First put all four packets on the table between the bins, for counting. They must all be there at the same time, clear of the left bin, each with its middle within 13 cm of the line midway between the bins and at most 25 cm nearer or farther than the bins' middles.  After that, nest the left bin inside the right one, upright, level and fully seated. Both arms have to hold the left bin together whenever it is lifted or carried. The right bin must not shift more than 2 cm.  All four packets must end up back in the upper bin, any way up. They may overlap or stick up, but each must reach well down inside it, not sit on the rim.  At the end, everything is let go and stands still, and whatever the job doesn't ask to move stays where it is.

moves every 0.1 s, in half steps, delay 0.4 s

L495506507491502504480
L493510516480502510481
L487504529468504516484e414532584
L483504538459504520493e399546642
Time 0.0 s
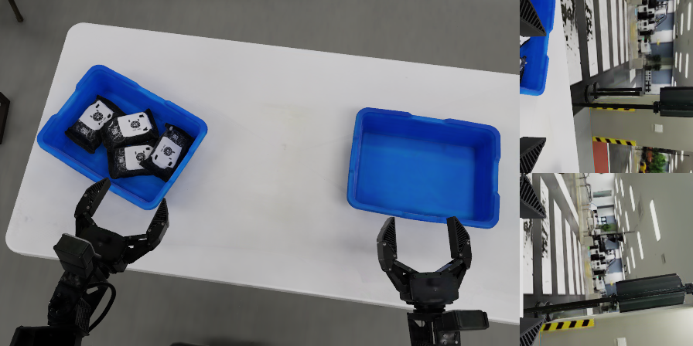C572 R575711306498490599599512503104e553706162 L455717319535520592594500465104e434703176

L478502543458506526500
L476500547456506525500e442534737
L471498550460510524500e372460726
L479492541473504517500e373428665
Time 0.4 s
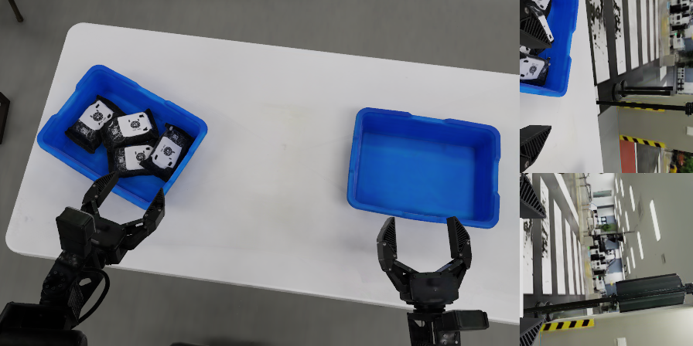C572 R575711306498490599599512503104e553706162 L453724322534546582593499463085e424708191

L468508533457504522500e365384679
L457514543444506529500e368342713
L445516553434510537500e385302738
L419524568429516544500e414268743
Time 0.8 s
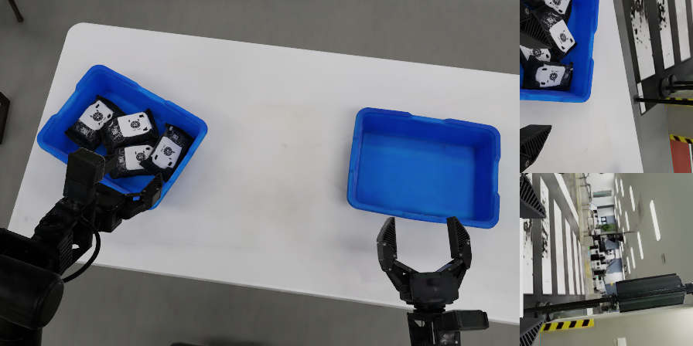C572 R575711306498490599599512503104e553706162 L451726328531566569591501459085e409709223

L392532584428520548500e458254728
L368544599446528547500e486282670
L362558606461540542500e506314625
L362564608484552532500e497358572
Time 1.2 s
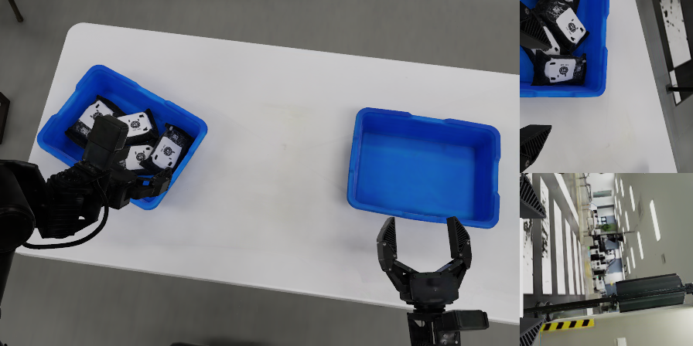C572 R575711306498490599599512503104e553706162 L456732334530584546585499447085e397693248

L363570606497564525500e493398538
L366576597508576519500e491438518
L375584579511584516500e500474510
L399576548509572515500e508500509
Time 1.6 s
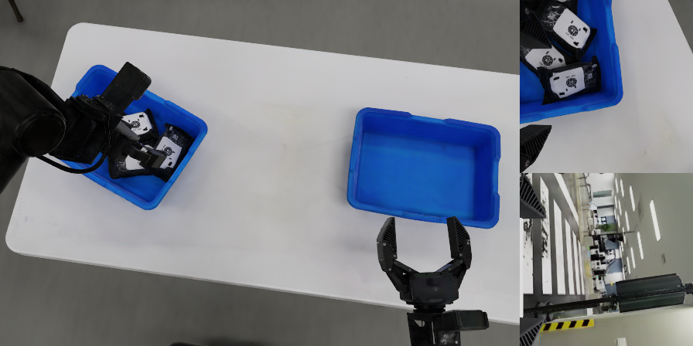C572 R575711306498490599599512503104e553706162 L449740347524594525575499434085e395670270

L430562526504554509500
L465532511501520504500
L491510504
hold
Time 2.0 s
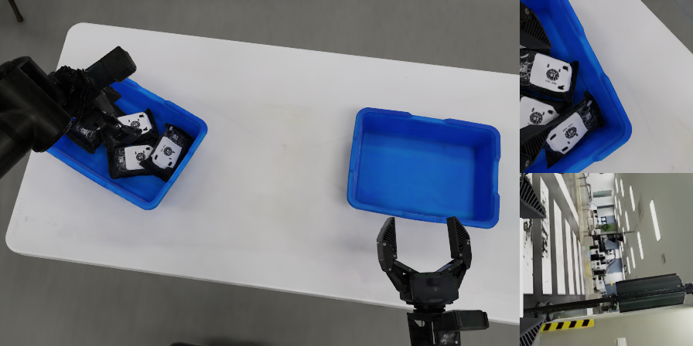C572 R575711306498490599599512503104e553706162 L434751364529593523540510409085e395663274

hold
hold
hold
L498520498491502498494
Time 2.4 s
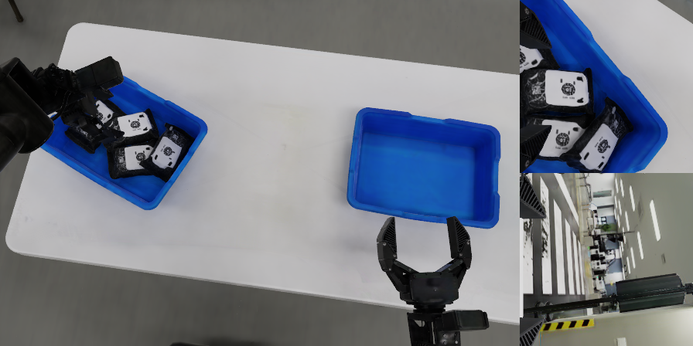C572 R575711306498490599599512503104e553706162 L429755366529593521532511406085e398665275

L496536499483504495494
L503568506485502497495
L516588511491500498500
L519584502494500499500
L506564501
L500548502
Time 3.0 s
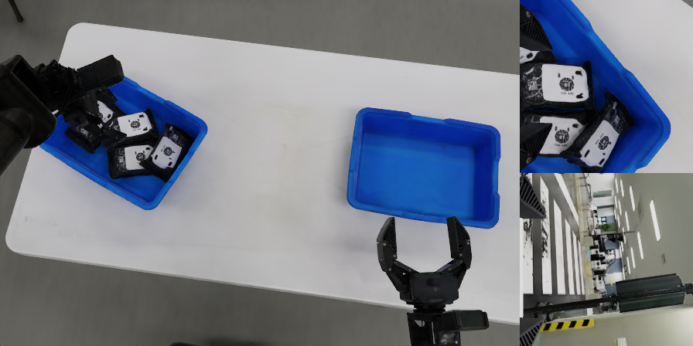C572 R575711306498490599599512503104e553706162 L430761367533594513530503405080e405668279

L502542500
L498530492
L496516489
L496514489
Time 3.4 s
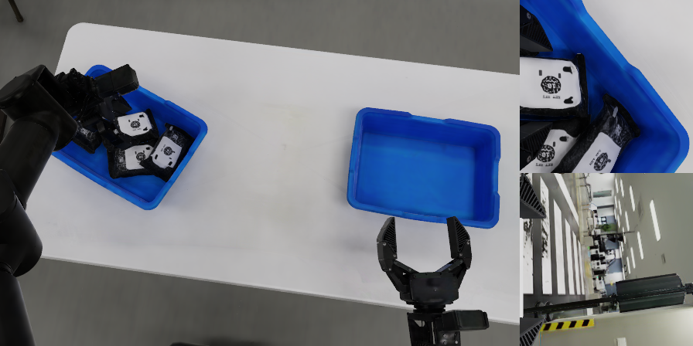C572 R575711306498490599599512503104e553706162 L434774368534594511529501404080e421676285

L496514489
L496514489
L496514489
L496514489
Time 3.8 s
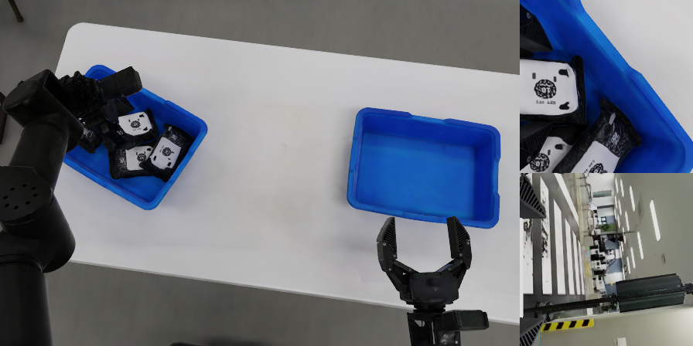C572 R575711306498490599599512503104e553706162 L435776369533593512530502405080e429678286

L496514489
L497486486
L496464489
L497462496e400470476
L506420499e403454474
L511382502
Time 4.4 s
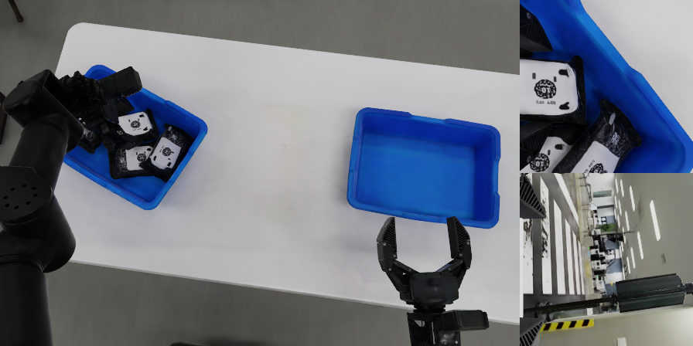C572 R575711306498490599599512503104e553706162 L434776367533594510530499405080e423676285

L506354509
L505356507
L497434505
L491510504
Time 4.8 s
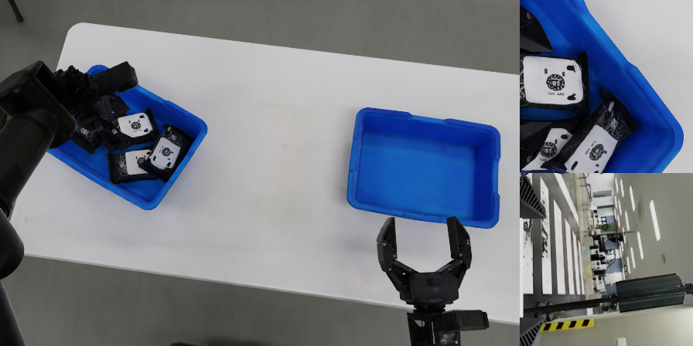C572 R575711306498490599599512503104e553706162 L433759366532594509531499405080e408669281

L487552494
L493554495
L498550498
L498550498
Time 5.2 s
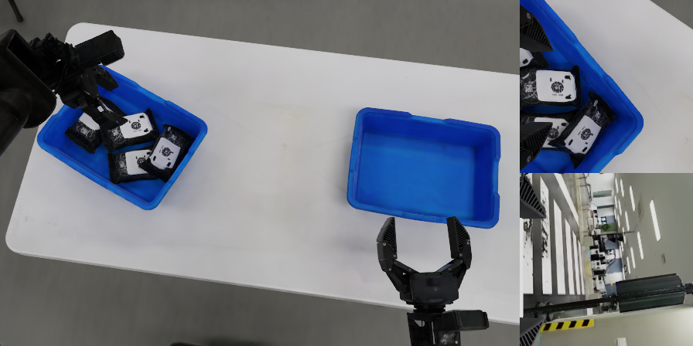C572 R575711306498490599599512503104e553706162 L433748367533594511530500404080e402663280

L498550498
L498550498e522532500
L498552498e525534501
L502550498
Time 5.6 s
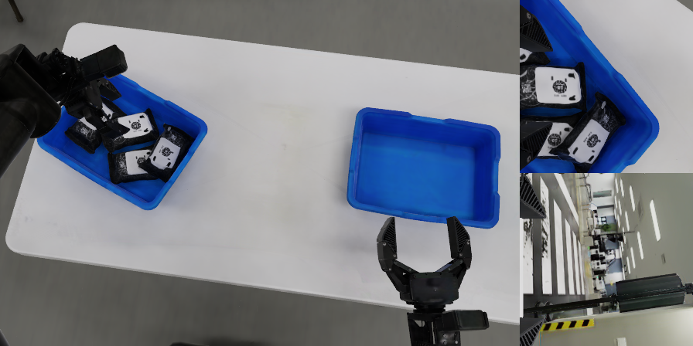C572 R575711306498490599599512503104e553706162 L432759367533594510530500404080e407668281

L500548500
L500548502
L504548501
L504546501
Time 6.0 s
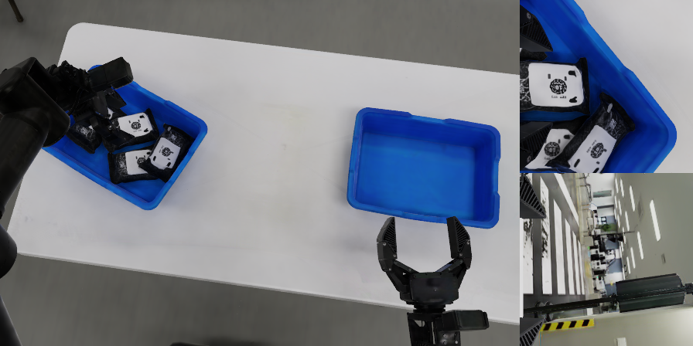C572 R575711306498490599599512503104e553706162 L433768366533594510529500404080e413673282

L500526498e549514509
L493510497e506504501
L493502497e487500496
L495502497e487500496
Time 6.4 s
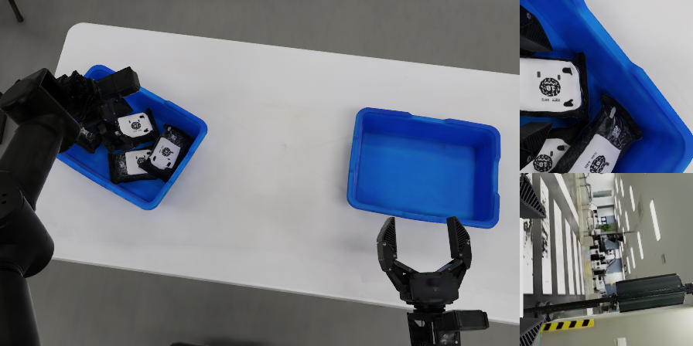C572 R575711306498490599599512503104e553706162 L435777368533594511529501404080e423678285

Le487500496
Le489500496
Le489500496
L498502500500500500460
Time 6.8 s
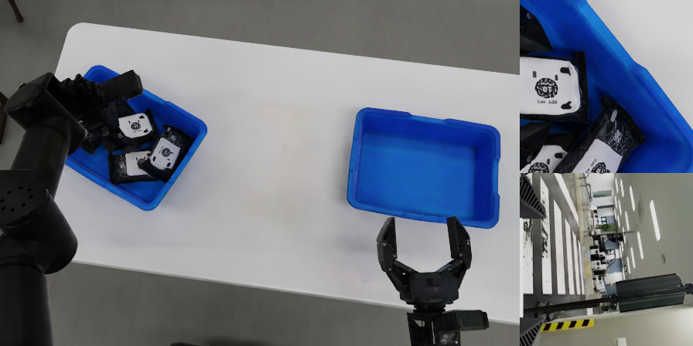C572 R575711306498490599599512503104e553706162 L434778367533594511530501405079e429679286

L498502500500500500460
L498502500500500500460
L498502500500500500460
L498502500500500500460
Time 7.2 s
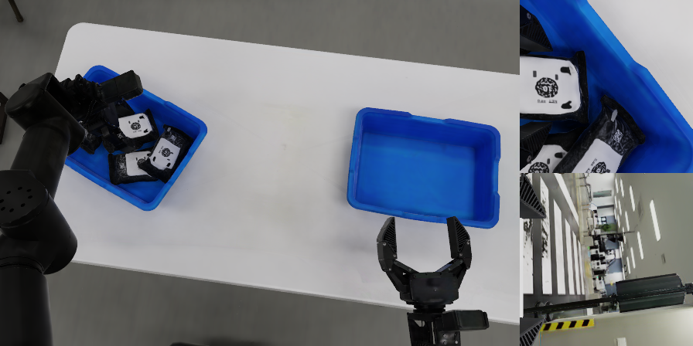C572 R575711306498490599599512503104e553706162 L434778367533594511530501405072e429679286

L500502500500500500460
L498480502
L500472500
L501448504e393472472
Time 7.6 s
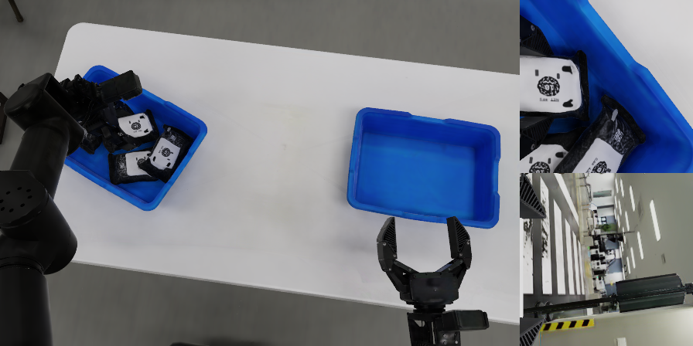C572 R575711306498490599599512503104e553706162 L434778367533594511530501405064e427679286

L521404494502496500490e381456464
L535370493502488498490
L549380493503482495490
L553412490506478497490
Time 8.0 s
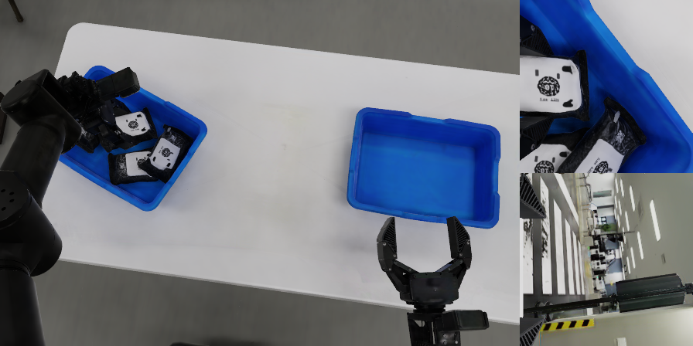C572 R575711306498490599599512503104e553706162 L432774366531594510532500405064e418676283

L535458491502488498490
L518480501
L505492503
L505492505
